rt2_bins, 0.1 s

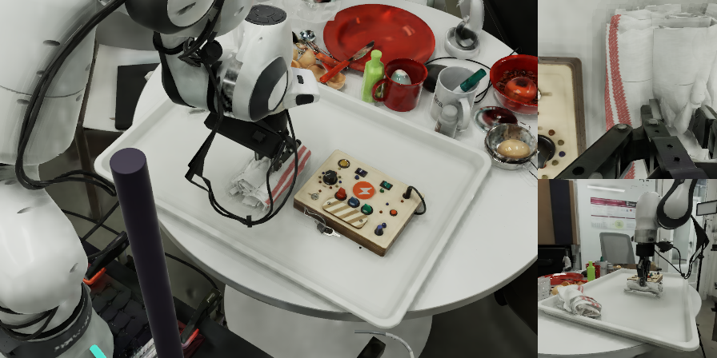R 499 -26 51, 1 -1 -100, 1 100 -1, 25. Camera -223 -510 1024, 54 36 -76, 56 -83 0

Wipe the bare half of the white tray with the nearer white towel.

0 126 133 128 128 128 128 254
